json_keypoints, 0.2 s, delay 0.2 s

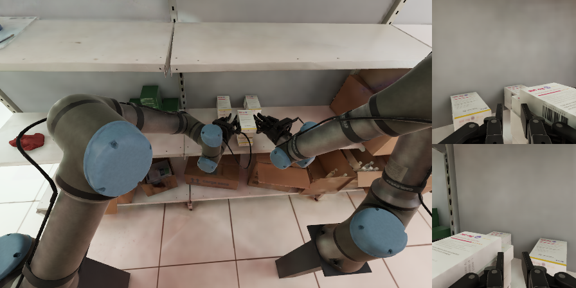R 572 -282 110, 88 47 0, 47 -88 0, 25. L 573 -162 109, 88 -47 0, -47 -88 0, 25. Camera -111 -4 748, 63 -8 -77, -7 -100 4
{"right": {"points": [466.2, -338.5, 109.7, 562.0, -262.7, 110.1, 582.8, -302.3, 110.0]}, "left": {"points": [466.5, -106.0, 109.1, 562.2, -181.8, 108.9, 583.2, -142.0, 108.9]}}

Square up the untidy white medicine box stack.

{"right": {"points": [460.0, -346.1, 109.3, 555.5, -270.0, 109.7, 576.7, -310.2, 109.6]}, "left": {"points": [460.3, -98.4, 107.5, 555.9, -174.4, 107.1, 577.2, -134.1, 107.1]}}
